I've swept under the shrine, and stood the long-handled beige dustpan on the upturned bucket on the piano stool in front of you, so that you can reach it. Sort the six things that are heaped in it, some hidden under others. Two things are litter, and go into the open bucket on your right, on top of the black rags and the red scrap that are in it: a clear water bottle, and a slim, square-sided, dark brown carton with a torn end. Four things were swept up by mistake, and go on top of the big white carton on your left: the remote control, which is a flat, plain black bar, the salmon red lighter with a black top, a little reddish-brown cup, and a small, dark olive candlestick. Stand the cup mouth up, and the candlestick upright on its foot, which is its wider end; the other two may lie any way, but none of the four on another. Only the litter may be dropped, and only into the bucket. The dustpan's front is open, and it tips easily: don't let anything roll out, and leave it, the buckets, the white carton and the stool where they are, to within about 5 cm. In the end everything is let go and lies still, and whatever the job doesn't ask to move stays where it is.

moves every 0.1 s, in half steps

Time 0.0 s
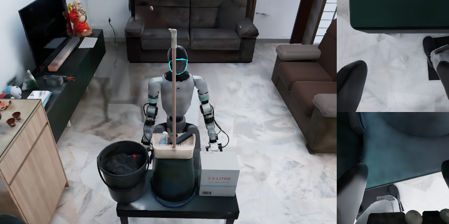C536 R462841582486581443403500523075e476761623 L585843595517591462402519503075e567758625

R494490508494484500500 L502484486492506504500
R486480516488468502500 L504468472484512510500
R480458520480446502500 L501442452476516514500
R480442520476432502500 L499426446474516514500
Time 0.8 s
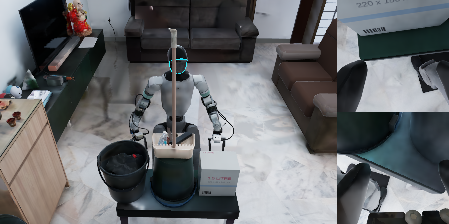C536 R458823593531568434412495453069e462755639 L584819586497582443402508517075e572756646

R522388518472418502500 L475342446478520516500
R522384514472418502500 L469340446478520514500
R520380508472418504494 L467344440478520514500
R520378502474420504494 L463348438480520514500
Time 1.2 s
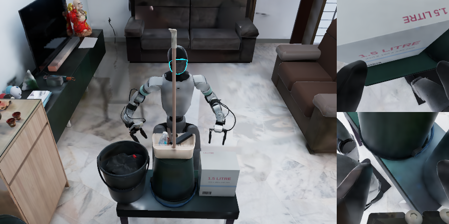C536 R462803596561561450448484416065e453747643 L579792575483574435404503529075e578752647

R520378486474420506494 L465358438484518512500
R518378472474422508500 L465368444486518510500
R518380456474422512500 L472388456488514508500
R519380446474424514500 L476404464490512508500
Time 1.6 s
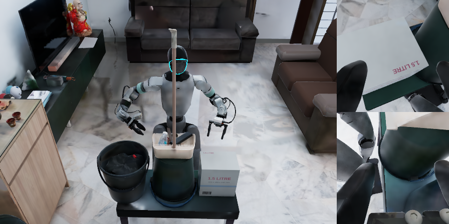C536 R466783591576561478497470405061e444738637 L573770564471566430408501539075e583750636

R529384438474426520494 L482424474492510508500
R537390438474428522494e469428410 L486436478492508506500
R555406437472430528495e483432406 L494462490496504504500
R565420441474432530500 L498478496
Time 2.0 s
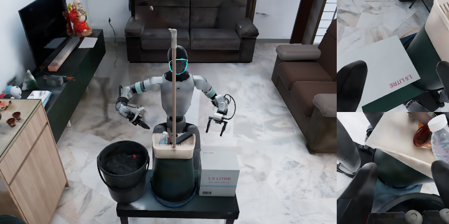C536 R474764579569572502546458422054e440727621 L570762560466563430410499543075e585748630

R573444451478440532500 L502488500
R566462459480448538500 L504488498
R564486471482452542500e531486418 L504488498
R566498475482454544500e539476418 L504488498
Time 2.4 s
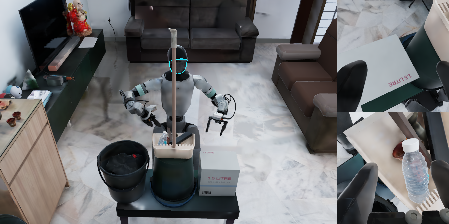C536 R488758571548587512579463451054e444725604 L570761561466563430410499543075e585748630

R556514485488462540500 L502490498
R548522493492468534500 L502494498
R524514496496484520500
R508500494496496508500
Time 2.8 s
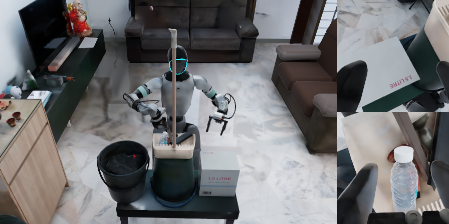C536 R495762571528594517592478468054e451724595 L570760560466562430410499543075e585748629

R500492492
R504486488494502498500
R504486488494502496500
R504484488494502496500
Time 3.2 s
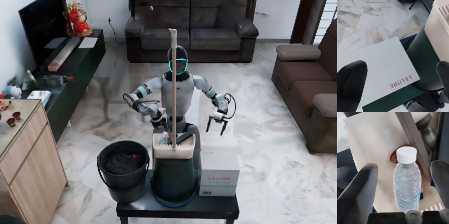C536 R495762571527595517592479467054e451723595 L570760560466562429410499543075e586748629

R504486490494502496500
R504488492
R502492496
R502496498
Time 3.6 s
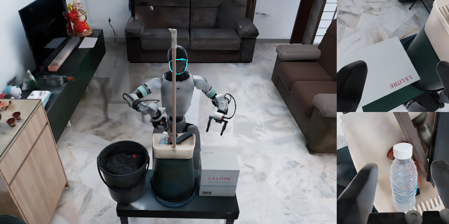C536 R495761570529595515592477467054e451723595 L570760560466562430410499543075e586748629

hold
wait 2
R512518508494498502500
R522536514488496502500
R520558512490496504500
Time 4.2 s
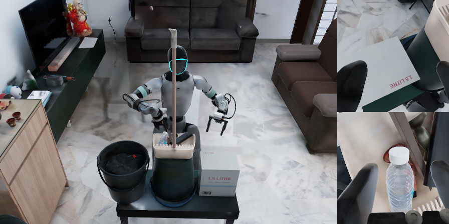C536 R498764571529595511592475469054e450724595 L570760560466562430410499543075e586748629

R518568508e506512498
R512562504e508506494
R504556506
R500536504502500504460
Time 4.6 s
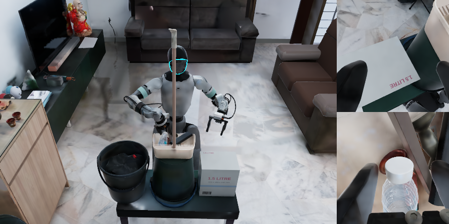C536 R501772572529595510592475470046e451726595 L570760560466562430410499543075e586748629

R498520504502500504460
R496510504502500502462
R498508504502500502474
R498508504500500502474
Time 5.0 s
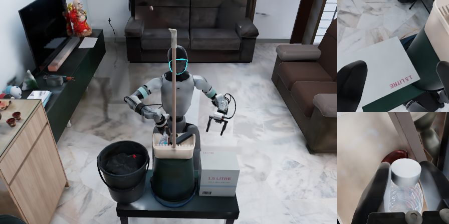C536 R501774572528595510592476470027e452727594 L570760560466562429410499543075e586748629

R496508504502500502474
R498500510
R498490516
R500490532
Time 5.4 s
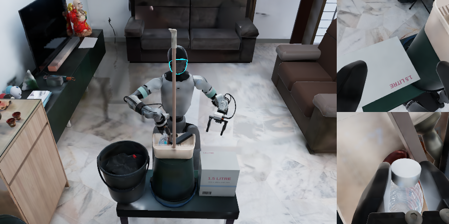C536 R500773573527596510592477470027e451726595 L570760560466562429410499543075e586748629

R502494544
R505494550e480478518
R507490546e482476516
R504494536
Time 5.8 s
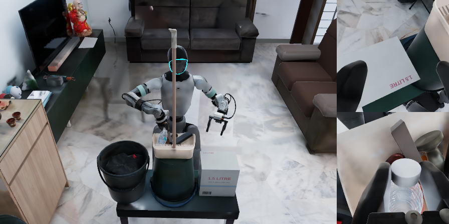C536 R500772581527596509592477470027e448723598 L570760560466562429410499543075e586748629

R508472530
R504450528
R502458520
R504478512
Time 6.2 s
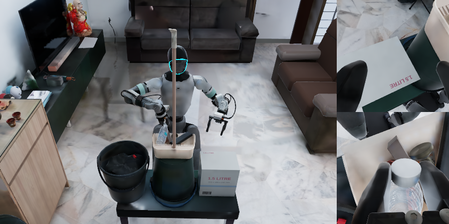C536 R501766585528596510592477470027e446719599 L570760560466562429410499543075e586748629

R502494504
hold
hold
hold
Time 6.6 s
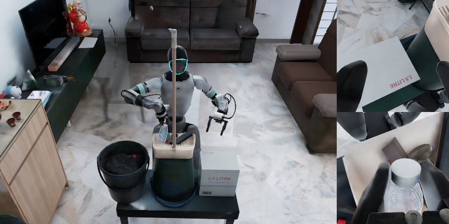C536 R501766585528595511592476470027e446719600 L570760560466562429410499543075e586748629

R496476504492494498490
R492454508486488496490
R474430500476484498490
R460418490470484500490
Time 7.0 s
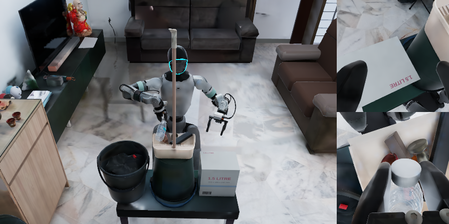C536 R497757585527596501594474477027e444713604 L570760560466562429410499543075e586748629

R426444461472498504490
R405478441480510506490
R391526429492522508490
R389556427498526508490
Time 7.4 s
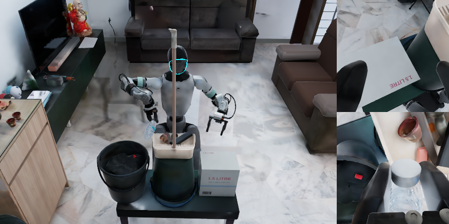C536 R481755575522597489593475473027e441706612 L570760560466562429410499543075e586748629

R389586437504528506490
R391600443506528506490
R399604455508528508490
R406602463508528508490
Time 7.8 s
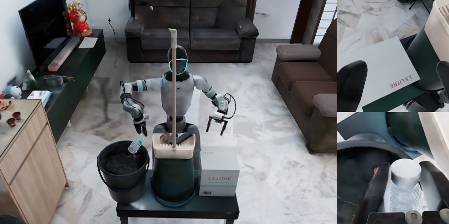C536 R465771564520597489588478458027e442714607 L570760560466562429410499543075e586748629

R416592475508528508490
R426582483506526508490
R438564493506522508490
R448554497506518508490
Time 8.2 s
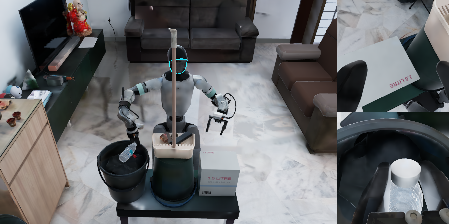C536 R455785560516598489581481445027e444722603 L570760560466562430410499543075e586748629

R466532500504510506530
R480514502502506504530
R488504504502502504523
R492502504502500502505
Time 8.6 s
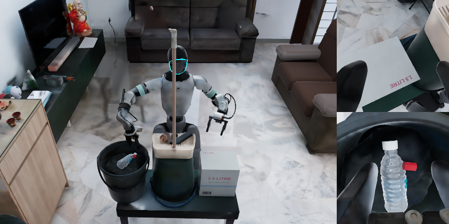C536 R452787560514598489580482442055e445724602 L570760560466562430410499543075e586748629

R492502504
R494502506
R498502504
hold
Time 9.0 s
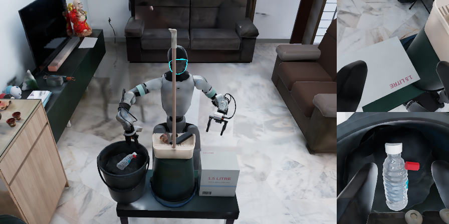C536 R451787561513599490580483442055e445724602 L570760560466562430410499543075e585748629

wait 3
R498478500 L482498500496500498500
R498456502 L462496500494502496500
R504432508 L434494501490504492500
R510422512 L416494503490506490500
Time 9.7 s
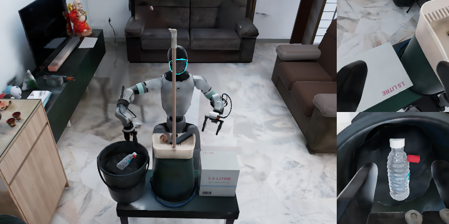C536 R449779562511599491580485442055e443719604 L561759560464559428411502546075e582751627

R512428514 L400494507488508488500
R514442516 L394496511488506486500
R512466510 L408502513490506486495
R510486504 L426506515494504488495
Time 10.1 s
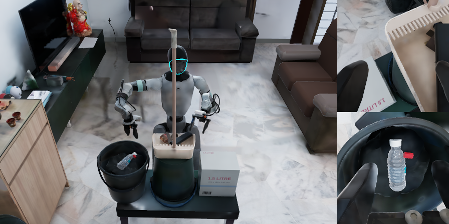C536 R450770565513599491580484442055e442713608 L544758561464556425414511550072e573755622

R506496500 L440508515496502488500
L438508513496502488500
L430516519500504488500
L418524523504506488500
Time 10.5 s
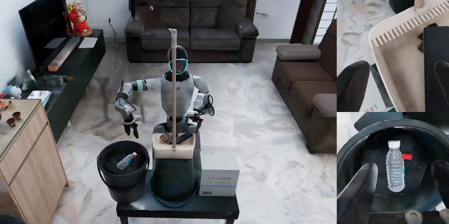C536 R451770565513599491580484443055e441713608 L534759563469555422415520548071e567757620

L418540527510502484500
L420550531514502482500
L434552529516500482500
L448544523512498482500
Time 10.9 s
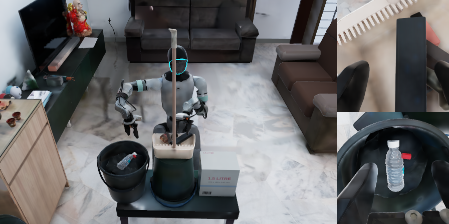C536 R451770564514599490580483442055e441713608 L522766566476563426416525548071e559758617

L468526514508500488500
L484512510504502494500
L492502506
L490500506
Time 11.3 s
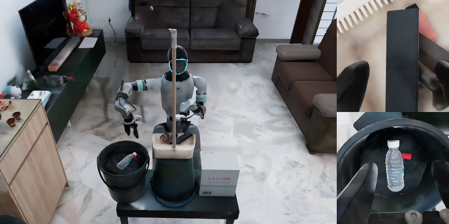C536 R451770564514599490580483442055e441713608 L520769567479566428417527548071e556758617

L490498506
L492498504
L494498504
L496498502
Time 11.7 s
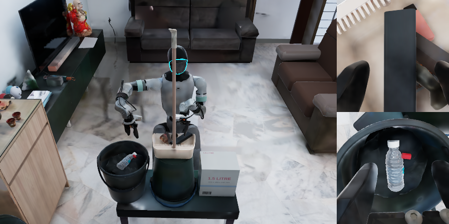C536 R451770564514599490580483442055e441713608 L520769568478566428417527549071e556758617

hold
hold
hold
L498510494500502504500
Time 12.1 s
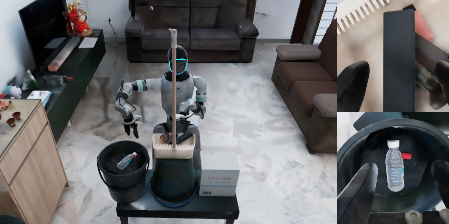C536 R451770564514599490580483442055e441713608 L519769568478566428417527549071e556758617

L496520488502502508500
L494524486504502512500
L492522482502500508500
L496522480e528488486
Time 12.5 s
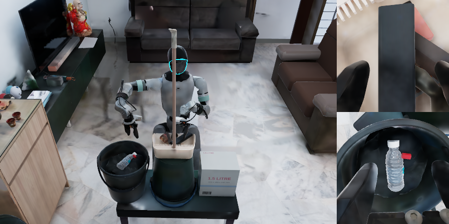C536 R451770564514599490580483442055e441713608 L519773566474566430417522551071e562756615

L498522478e522488486
L498524482
L494524484
L502514484
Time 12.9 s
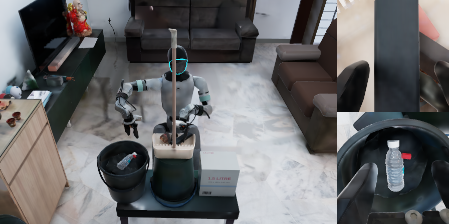C536 R451770564514599490580483442055e441713608 L518778564474567430417522552071e565755614

L504504490498498500460
L504498492498498500460
L504496492498498500460
L504498492498498500460
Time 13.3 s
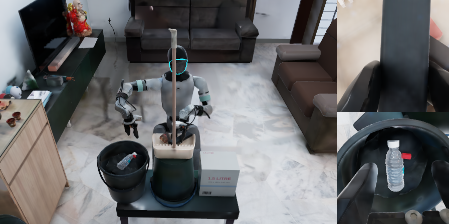C536 R451770564514599490580483442055e441713608 L518778563474567430417522552045e565755614

L504496494498498500460
L504496494498498500460
L498484502
L490474510
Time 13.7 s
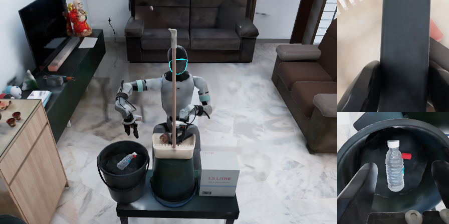C536 R451770564514599490580483442055e441713608 L518777563475566429417522551045e563755613

L480456520
L474446530
L484462524
L498486512e490500498
